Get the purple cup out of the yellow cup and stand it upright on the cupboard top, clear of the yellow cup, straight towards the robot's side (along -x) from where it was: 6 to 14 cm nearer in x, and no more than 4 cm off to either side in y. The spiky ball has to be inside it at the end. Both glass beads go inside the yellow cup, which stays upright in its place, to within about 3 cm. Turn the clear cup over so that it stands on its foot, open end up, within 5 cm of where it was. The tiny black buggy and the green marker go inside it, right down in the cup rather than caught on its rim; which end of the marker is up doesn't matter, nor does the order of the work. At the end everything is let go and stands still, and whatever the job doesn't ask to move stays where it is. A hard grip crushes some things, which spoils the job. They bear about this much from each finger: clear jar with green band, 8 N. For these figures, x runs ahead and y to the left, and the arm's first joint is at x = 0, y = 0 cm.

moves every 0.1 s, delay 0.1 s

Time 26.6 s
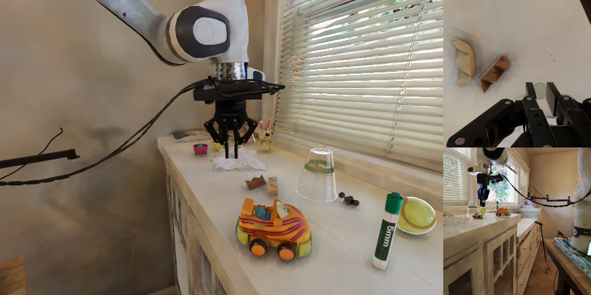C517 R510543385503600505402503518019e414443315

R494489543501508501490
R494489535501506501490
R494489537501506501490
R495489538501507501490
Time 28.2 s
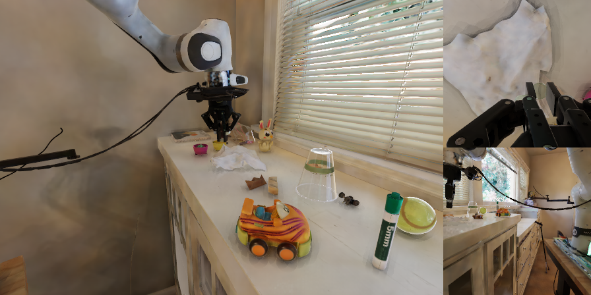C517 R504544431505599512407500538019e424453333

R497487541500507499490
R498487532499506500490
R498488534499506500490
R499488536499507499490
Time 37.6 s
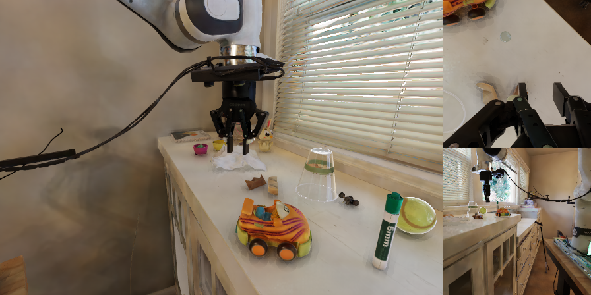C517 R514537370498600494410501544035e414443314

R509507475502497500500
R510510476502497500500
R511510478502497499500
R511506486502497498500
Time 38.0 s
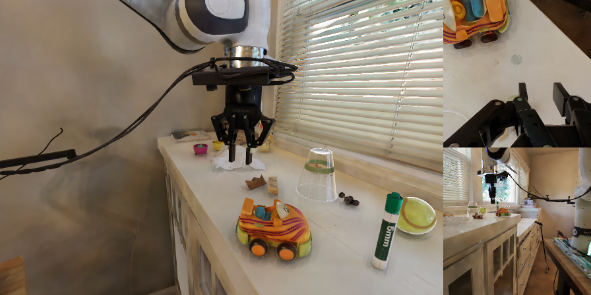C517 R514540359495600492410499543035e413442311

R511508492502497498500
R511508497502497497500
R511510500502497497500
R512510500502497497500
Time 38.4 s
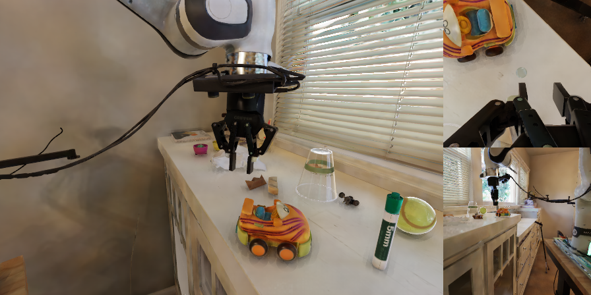C517 R514543356494600492409498542035e414442311

R513509500502497497500
R514509500502498497500
R515509500502498497500
R516509500502498497500
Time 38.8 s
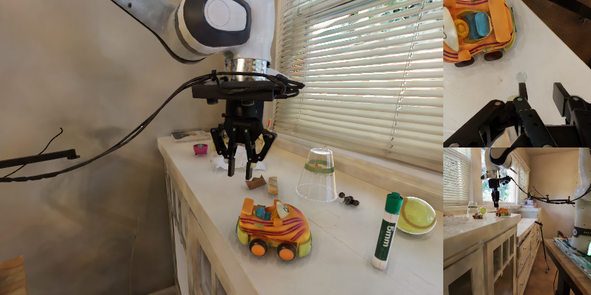C517 R513545355494599492409498542035e414442311

R516507502502498497500
R516505503502498497500
R516504504502498497500
R516503505502498496500
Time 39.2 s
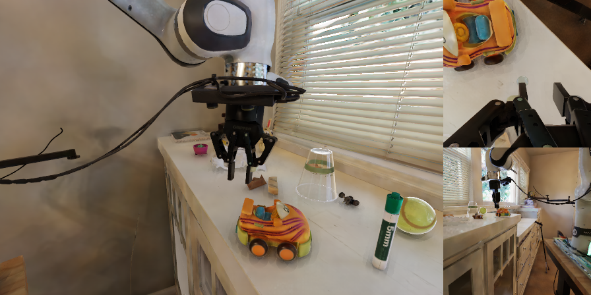C517 R513547354494599492409498542035e414442311

R516502505502498496500
R516502505502498497500
R513502504502498498500
R510501503
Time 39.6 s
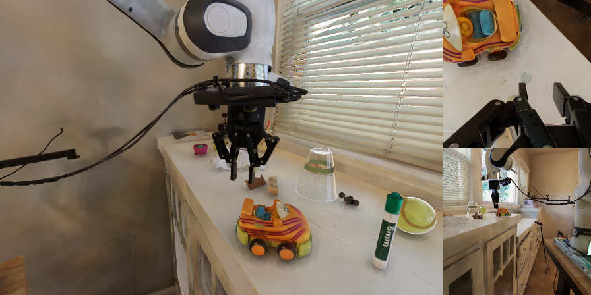C517 R515547354496600493409499541035e414442311

R507500503
R505499503
R502498503
R501498502
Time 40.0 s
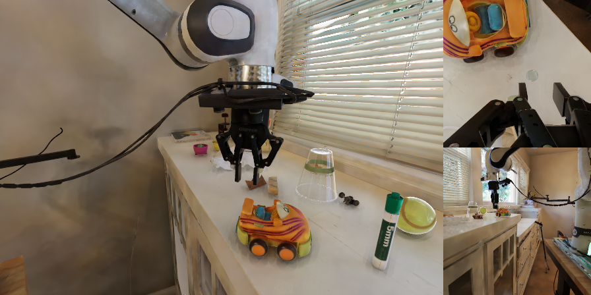C517 R517548355497600493408500539035e415443311

R499499501
R498499501
R497500501
R497500501
R497500501
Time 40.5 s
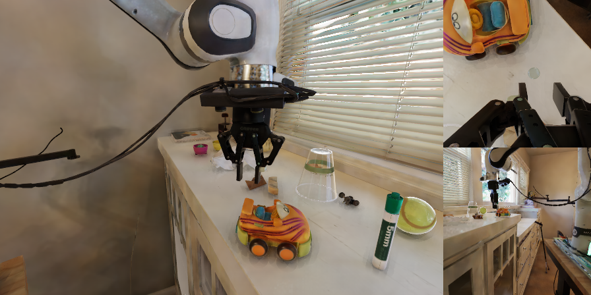C517 R518547355498600494408500540035e416443311

R497500500
R498500500
R498500499
R498500499
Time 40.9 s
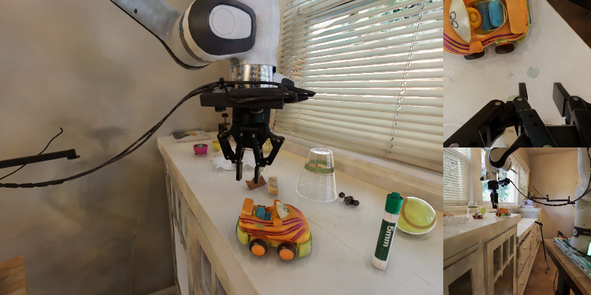C517 R518547355497600494408500540035e416443311

R497513498502500499500
R497524498505500498500
R497528497506500497500
R499530497505500496500
R500527497503500496500
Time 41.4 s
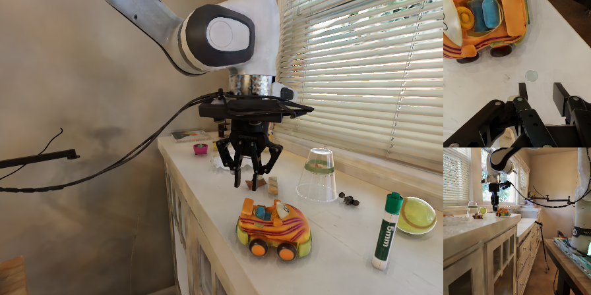C517 R517554355497600498408498540035e416443311

R500523499502500497500
R500520501502500497500
R501516501502500497500
R501513501501500497500
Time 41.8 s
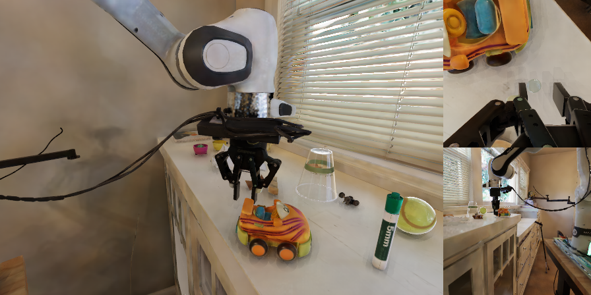C517 R516559354497600499408498540035e418443312

R502511500501500497500
R502511500501500497500
R502512500501500497500
R501512500501500497500
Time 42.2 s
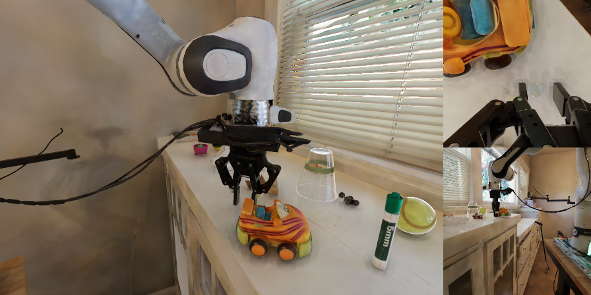C517 R516562354497600499408498540035e419444312

R501509500501500497500
R501506500501500497500
R502503501501500497500
R501503501501500497500
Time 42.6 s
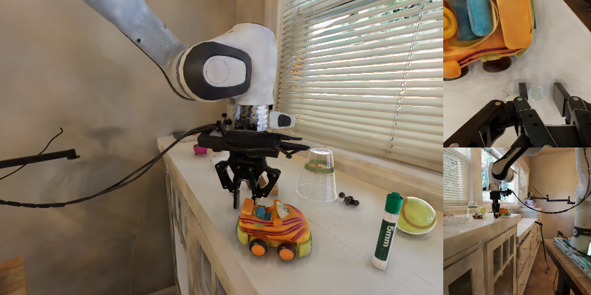C517 R516564354497600499408498540035e419444313

R501503501501500497500
R500503500
R499502499
R498502499
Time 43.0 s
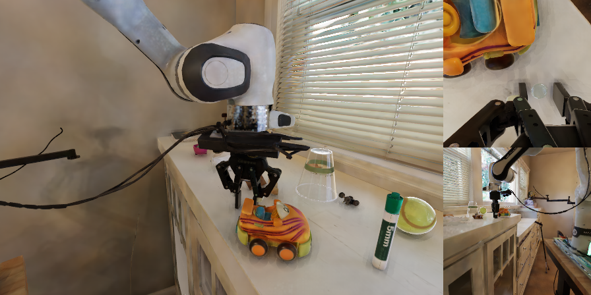C517 R517564355499600500408500540035e419444313

R498502499
R498502499
R498502499
R498502499
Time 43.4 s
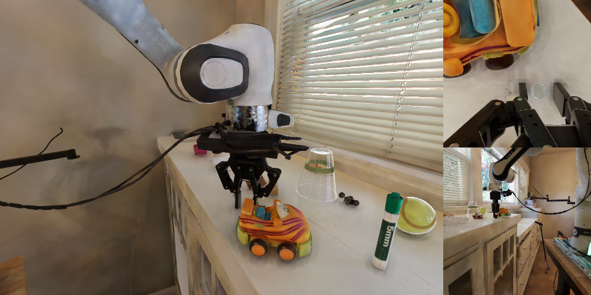C517 R517564355500600500408500540035e419444312

R498502499
R498502499
R498502499500500501464
R498502499500500501464
R498502499500500501466
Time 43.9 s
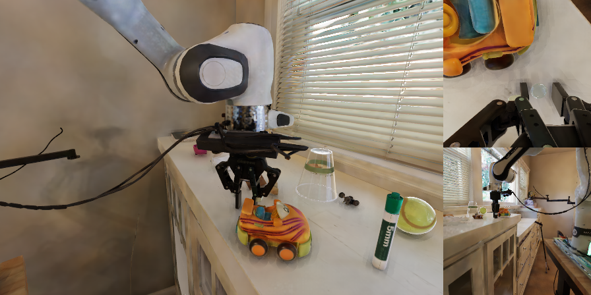C517 R517564355500600500408500540023e419444312

R500503498500500501476
R501502498500500500482
R501502498500500500482
R501502498500500500482
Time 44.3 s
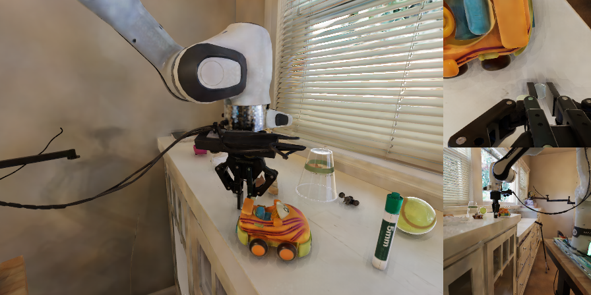C517 R516564355500600500408500540017e418444312

R501502498
R501502498
R501502498
R501502498
R501489498
R501476498
R500456504
R499436509500501500490
R498434522501502500490
R496441535501503499490
R494453544501503500490
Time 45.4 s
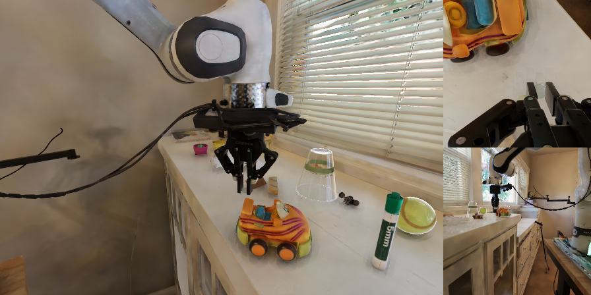C517 R516550359502600502409501540017e414442310

R495468536
R496477537501503501490
R498482539501504501490
R498483546501504501490
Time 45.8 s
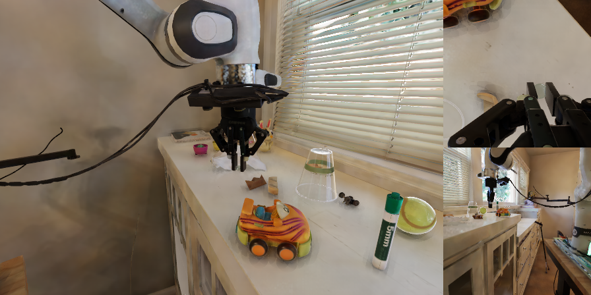C517 R514545368503600503409501541017e412441311

R499485541501503501490
R500487544501503501490
R500488546501504501490
R500489551501504501490
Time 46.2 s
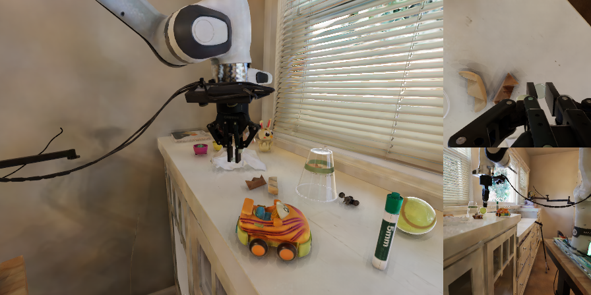C517 R511544381504600505410502543017e413442314

R501489543501503501490
R501489545501503501490
R502489546501504500490
R501489551502504500490
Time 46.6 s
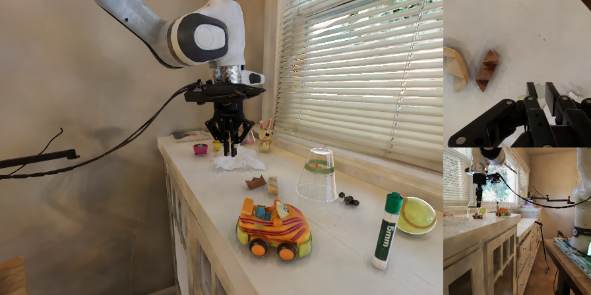C517 R509544393504600506410501544017e415444318

R502489544501503500490
R502490546501503500490
R503490547501503500490
R503489552501504499490
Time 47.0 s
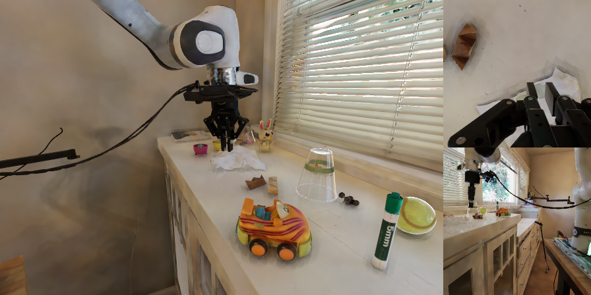C517 R507544403504600508411500546017e417446321

R503489544501503499490
R503490545500503499490
R504490546500503499490
R504490550500504499490
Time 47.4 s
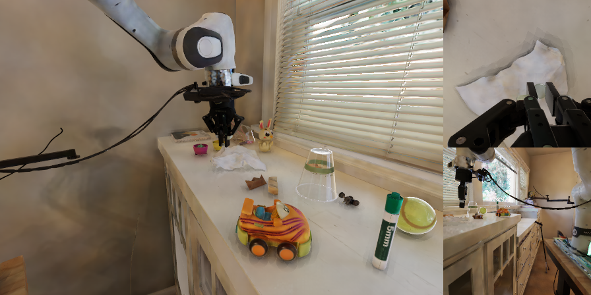C517 R505544417505599511412499548017e420449327

R504490542499503499490
R503490543499503499490
R503490544499503499490
R502489548499503499490
